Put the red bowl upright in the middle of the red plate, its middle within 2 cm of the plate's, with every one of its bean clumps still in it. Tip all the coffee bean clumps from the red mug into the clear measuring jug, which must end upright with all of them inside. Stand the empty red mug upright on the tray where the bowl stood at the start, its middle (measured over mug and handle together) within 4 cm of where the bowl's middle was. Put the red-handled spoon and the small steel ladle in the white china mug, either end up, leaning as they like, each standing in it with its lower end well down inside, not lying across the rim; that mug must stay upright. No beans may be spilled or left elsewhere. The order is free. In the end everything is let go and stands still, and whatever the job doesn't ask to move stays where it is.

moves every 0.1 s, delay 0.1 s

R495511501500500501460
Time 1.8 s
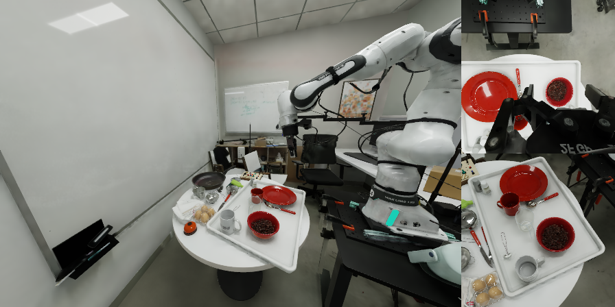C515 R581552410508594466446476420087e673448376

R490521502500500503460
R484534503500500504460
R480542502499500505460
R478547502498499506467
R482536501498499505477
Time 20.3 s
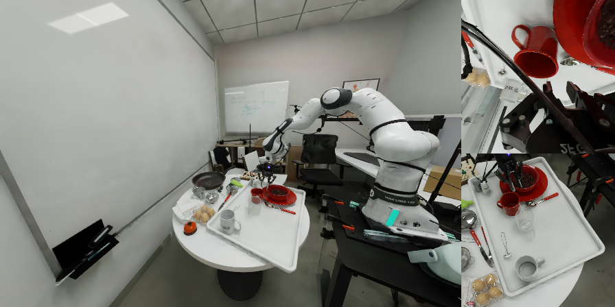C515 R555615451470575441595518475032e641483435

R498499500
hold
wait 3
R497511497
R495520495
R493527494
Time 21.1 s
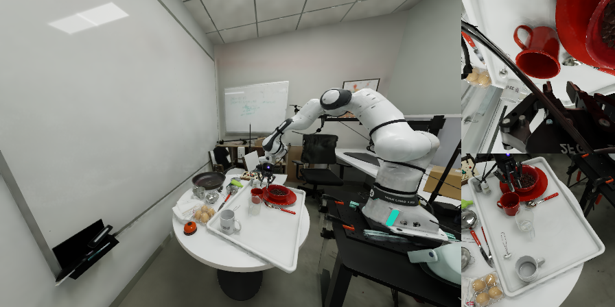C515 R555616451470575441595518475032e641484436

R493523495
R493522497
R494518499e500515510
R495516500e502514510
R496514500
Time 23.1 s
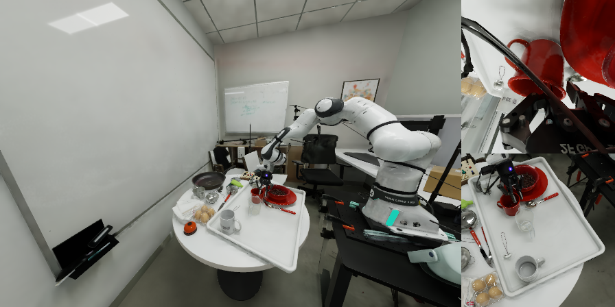C515 R551629448470575441595518475032e640495442

hold
hold
R500500500501500500468
R500500500501499500468
R500500499500499500472
R500500499500500500482
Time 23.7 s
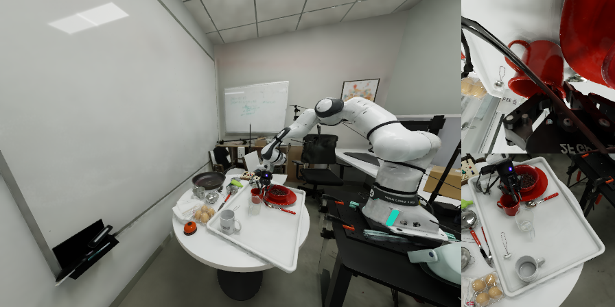C515 R551630449470575441595518475014e640495442

R501500499500500499490
R501500499500500499490
R501500499500500499490
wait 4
R501490499
R501481499
R501471499504499499490
R502461499508498498490
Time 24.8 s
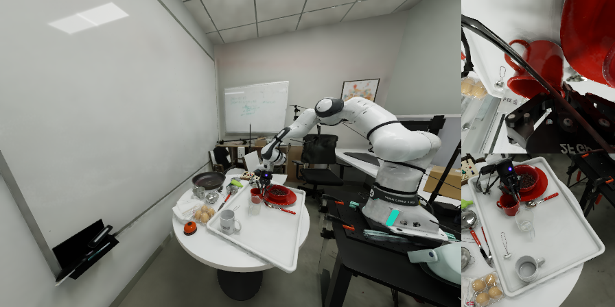C515 R551629449470575442595518474010e640493442

R503460497515498496490
R504463496522498495490
R505468494527497493490
R507471492529497493490
R509473492530497492490
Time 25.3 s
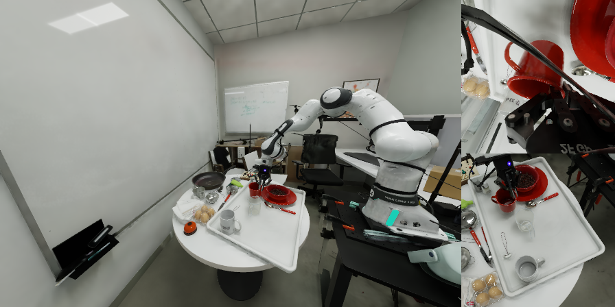C515 R548619449474586457596519479010e638482433

R510474494530498492490
R510474495530498493490
R508474496529499493490
R507474495529499494490
R506474495529499494490
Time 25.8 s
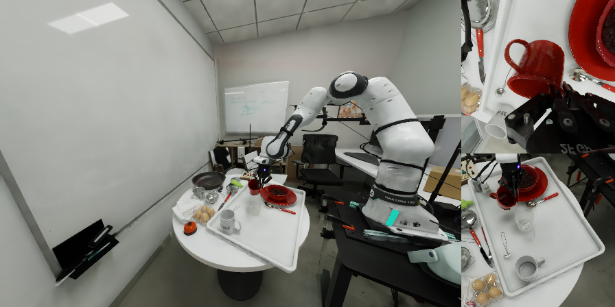C515 R547613447484598490598515489010e631470414

R504474493528499495490
R503475491528499496490
R502478490525499497490
R502481490522500497490
R502485492518500498490
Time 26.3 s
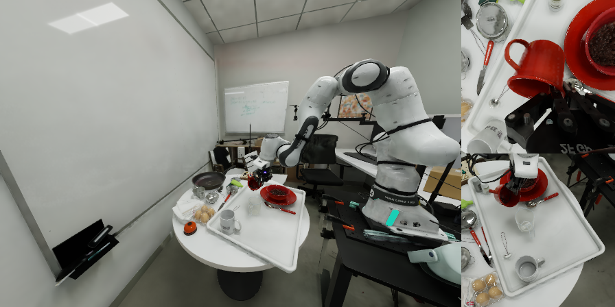C515 R546607444491596526599510497010e625465394

R503489496512500499490
R505493498510501498490
R506495499511501497490e498499485
R505497498513501496490
R503499497513500497490
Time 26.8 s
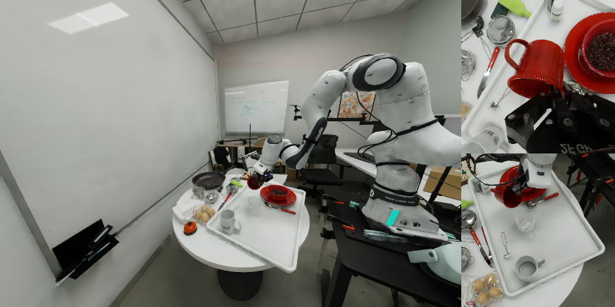C515 R545604440493591542600508500010e623464384

R501499499509500498490
R501500502506501498490
R501499506503501499490
R501498508
R501498508
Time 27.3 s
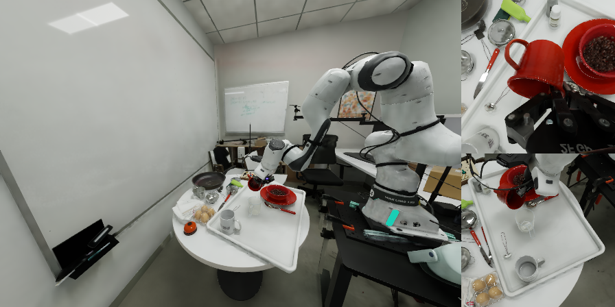C515 R546604438494587549600507501010e622465379

R500498507
R500499505
R500499503
R500500501
hold
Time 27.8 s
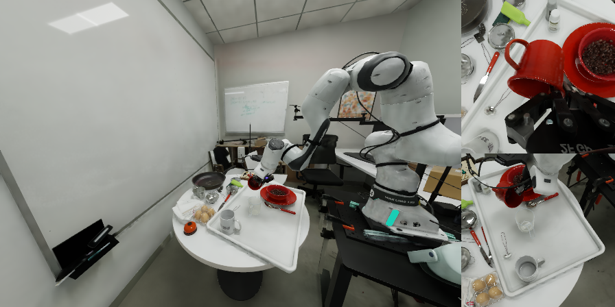C515 R546604440494586550600506500010e622465379

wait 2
R499503497505500499490
R499505495511500498490
R498508492517500497490
R497511489521500496490
R496512489523500495490
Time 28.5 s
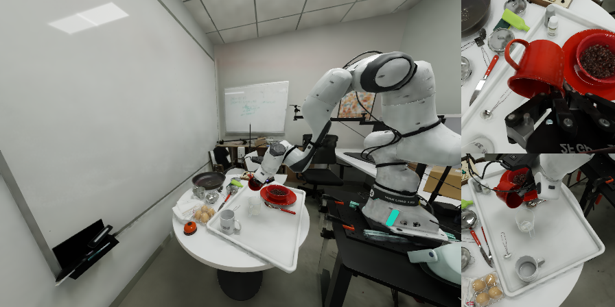C515 R546605438497579562600504501010e619467373

R495513491525500495490
R495511494525500496490
R496510496525500496490
R496508497525500496490
R497507497525500495490
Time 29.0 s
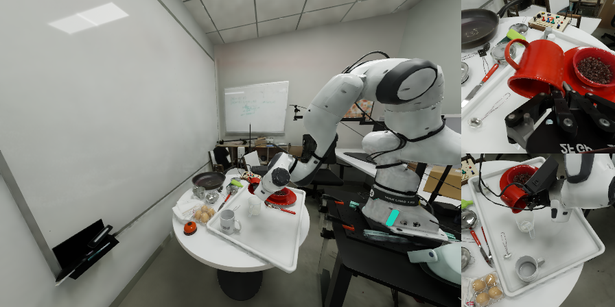C515 R545607434500558581600499501010e613476359

R497506496525500495490
R498506495525500495490
R499507494525501495490
R501507493524502494490
R503508496517503495490
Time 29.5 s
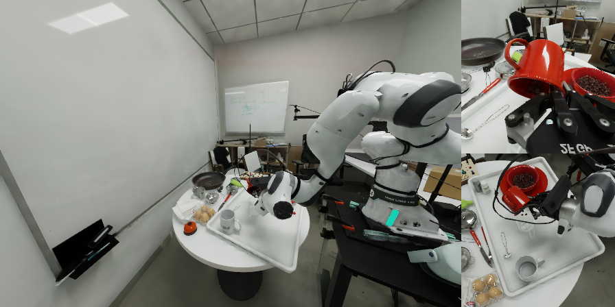C515 R543607431500529596600494502010e607489345

R503509496517503495490
R504509497518503496490
R506508498514504496490
R507509499509504497490e492526496
R508509501504504498490
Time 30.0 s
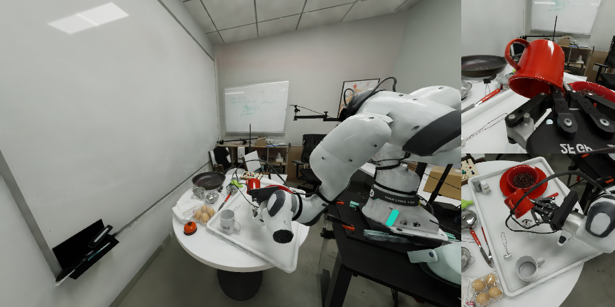C515 R542607428499506600600490501010e605503337

R509507503501504498490
R510505505499505498490
R511505505498505498490
R510506504498504498490
R507505503498503498490
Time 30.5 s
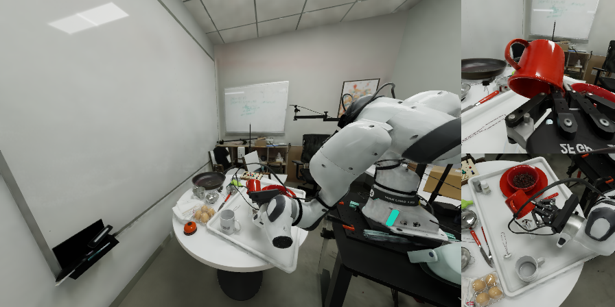C515 R542608428501503600600490500010e604506336

R504503501499502498490
hold
R500499498
R499499498
hold
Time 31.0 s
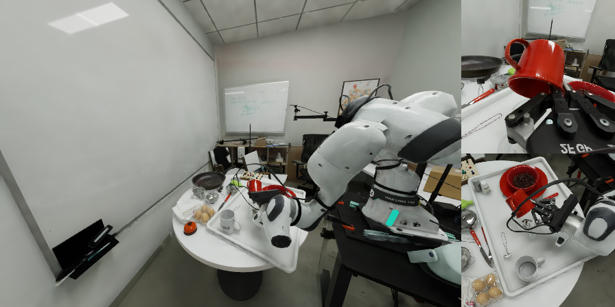C515 R544609429503504600599489497010e603506337

hold
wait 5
R501498501496500501490
R501496503492500502490
R502495506484500503490
R504494510476500504490
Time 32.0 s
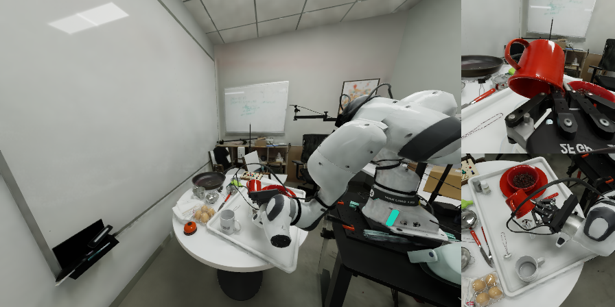C515 R543609428503507600599489498010e604502340

R506493514471500505490
R508491514469499505490
R509490513469499505490
R511490510469498505490
R511486500469499507490
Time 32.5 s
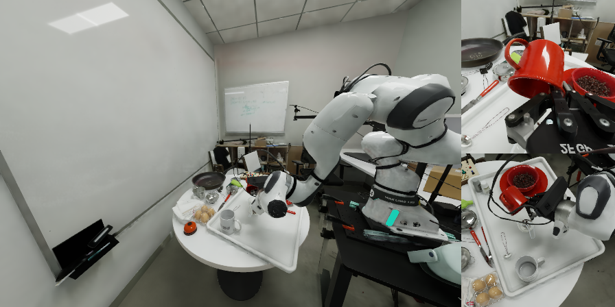C515 R542606434503535593600495499010e607487349

R510482490470500508490
R509481477470501509490
R509482466471502510490
R509487458471503511490
R509492454471503511490
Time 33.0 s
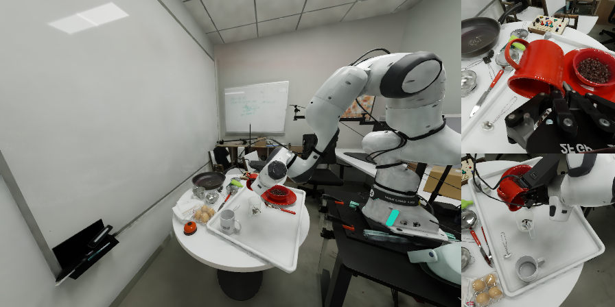C515 R543600432501564577600504496010e617470363

R509497453471503511490
R508499454471503511490
R508501455471503512490
R507501455472503512490
R507503455472503512490
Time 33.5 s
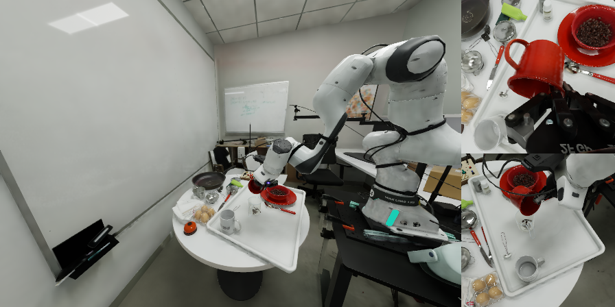C515 R543598417495585552598514486010e628461371

R506505455473503512490
R506507456473503512490
R505509458473504512490
R505511460474504512490
R504513463475504513490
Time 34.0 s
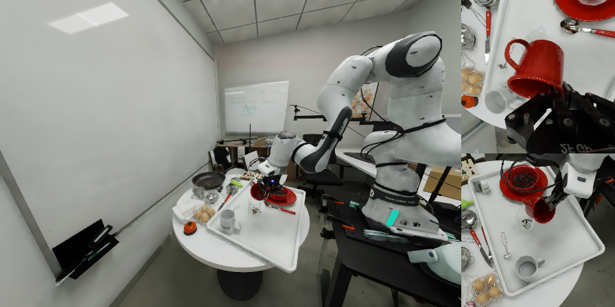C515 R544601401485597521594520474010e633458377

R504515469478503512490
R504512480484502510490
R504514486486503509490
R502512491490503508490
R501520487486504509490
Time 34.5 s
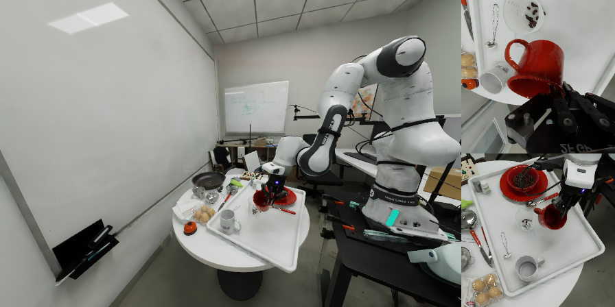C515 R545604390475597495591521464010e633459387

R499527484482504510490
R499534482478505512490
R496539483475506513490e496567620
R493541486473508514490
R490540486473508514490
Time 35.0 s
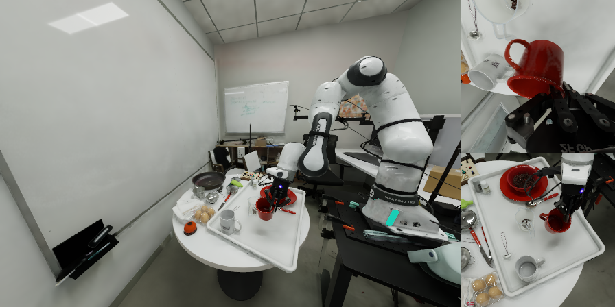C515 R547612385467592477588520456010e633467409

R489531486478506513490
R486525486483505511490
R485520488488504509490
R486517489492503507490
R488514490495502506490
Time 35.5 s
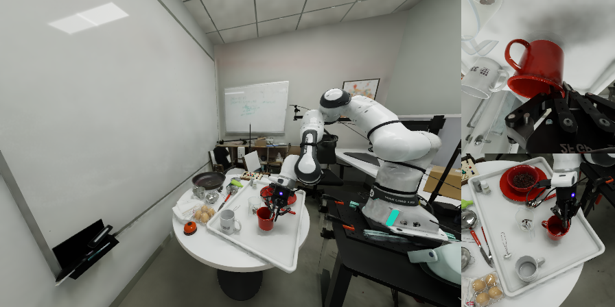C515 R547623384457581459583517447010e636489437

R491514493496502505490
R494514495497502504490
R496515496497502504490
R497515497497501504490
R498514497498501503490
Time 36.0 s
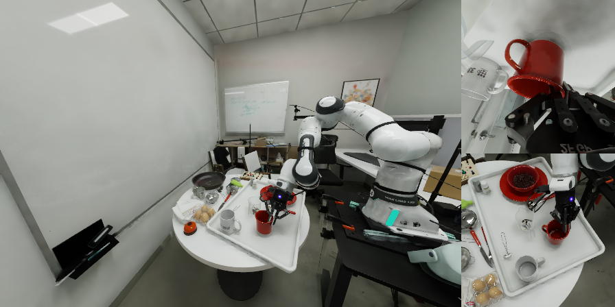C515 R545626382455577456582517445010e637498442

R498511497498501503490
R498509496
R498507496
R499506496
R499505496
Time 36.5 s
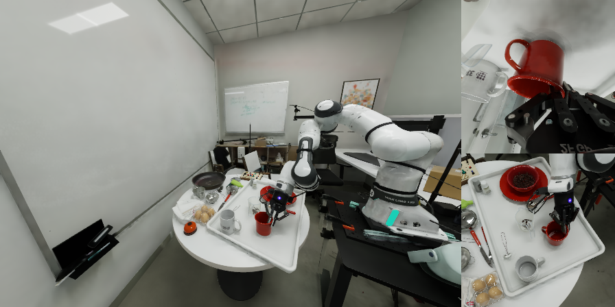C515 R545628382454576454581516444010e638502444

R500505496
R500505496
R500504497
R500503498
hold
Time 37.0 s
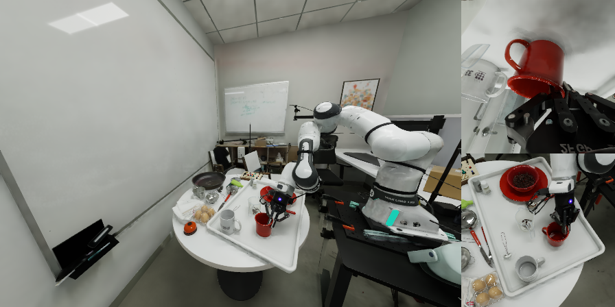C515 R545629382452575454581518444010e638504445

hold
hold
hold
R500500500501500499524
R500500500501500499524
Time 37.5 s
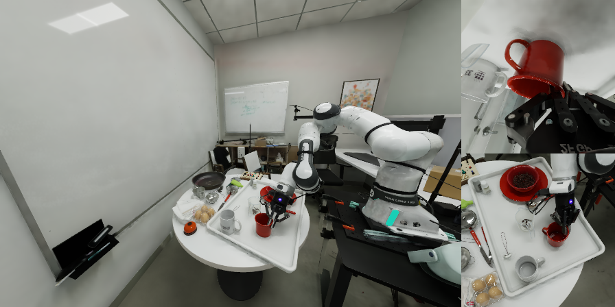C515 R545629381452575454581518444010e637505445

R500500500501500499524
R501500501501500499514
R501500502
R502500502
R502499502
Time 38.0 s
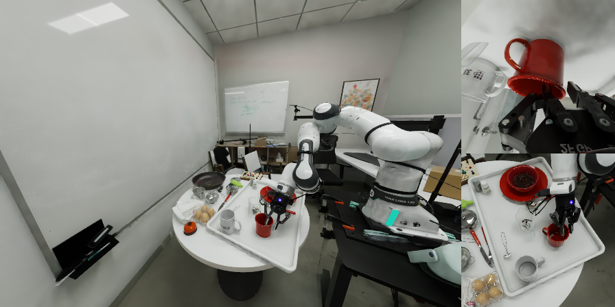C515 R544630381452575455581518444035e637504445

R501499502
hold
hold
R502500499
R502500498
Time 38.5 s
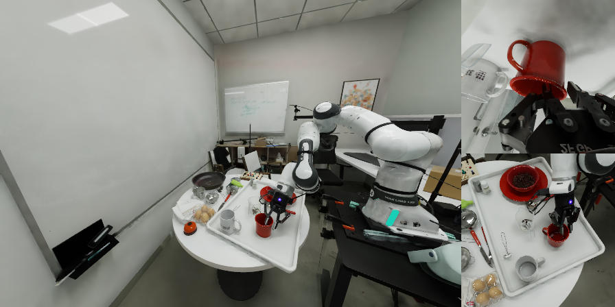C515 R544629382452576455581519444035e637503445

R504488499
R507477500
R503458510501501497500
R500443520503501495500
R493448531506501492500
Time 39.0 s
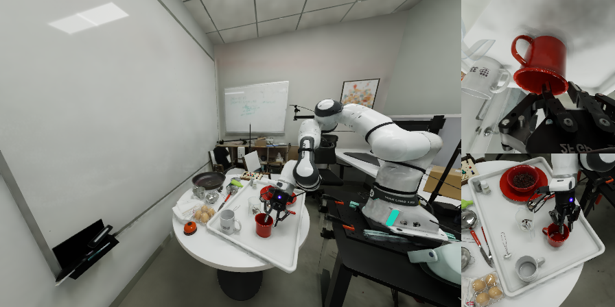C515 R543622383452576456580518443035e638496441

R490459538508500490500
R487471540509500489500
R487481531506500491500
R482487531506501492500
R479493534505501491500
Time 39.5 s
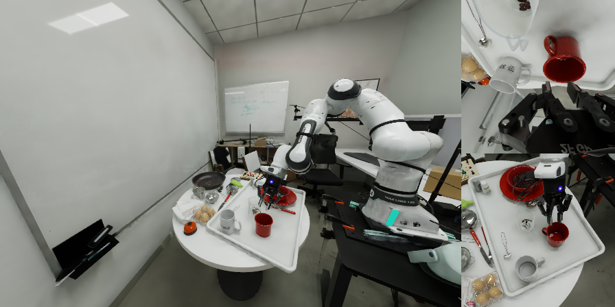C515 R538610396459584465581515443035e638478429

R475496539506501491500
R479497532504501492500
R477498533504501492500
R477502534504501491500
R475505539505501490500
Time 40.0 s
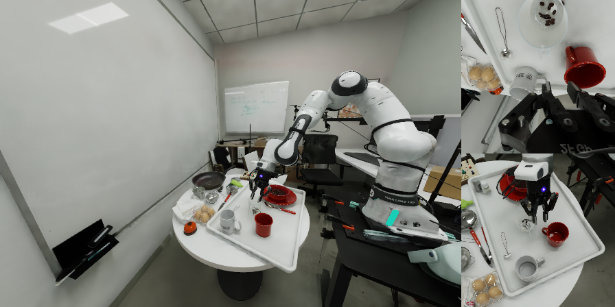C515 R530608406465589472580513442035e633473421

R480507532504500492500
R481512533504500492500
R482518535504500491500
R480524540505501489500
R483525532503500491500
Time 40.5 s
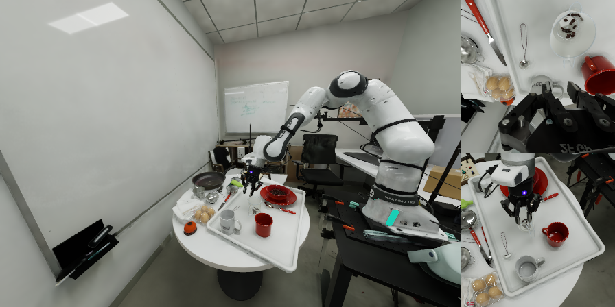C515 R521606418472594480580512441035e626474414

R481534531503500491500
R482543531503500490500
R481550536504501489500
R485547530503501490500
R486554527503501490500
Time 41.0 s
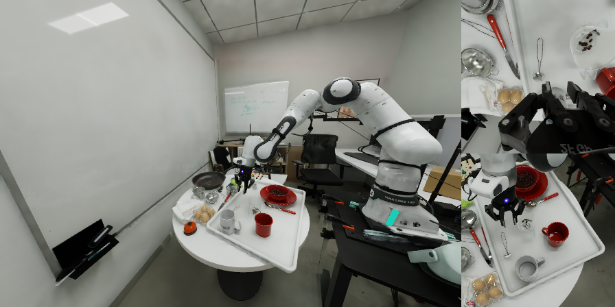C515 R513610428480597488579509440035e618480412

R489560526504500489500
R490564527504501489500
R493560523503500490500
R497559519503500491500
R501556516503500491500
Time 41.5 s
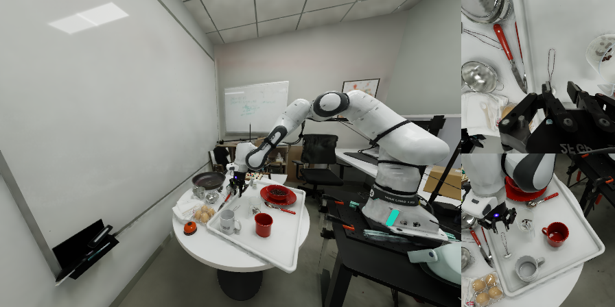C515 R506621435487599494579507439035e609491411

R504553514503500491500
R506550512503500491500
R507546511502500492500
R509543511501500493500
R510541511501500493500
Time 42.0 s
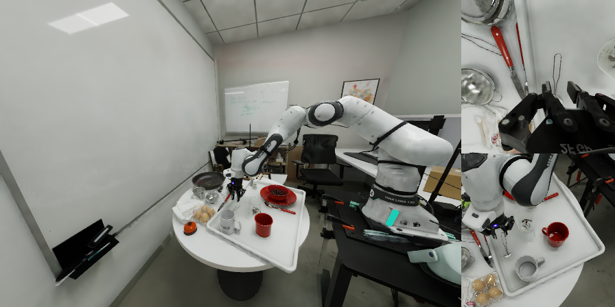C515 R504629436492600498579505438035e604499410

R511539512501500493500
R512539511501500493500
R512539510501500494500
R512537510501500494500
R513534509501500494500
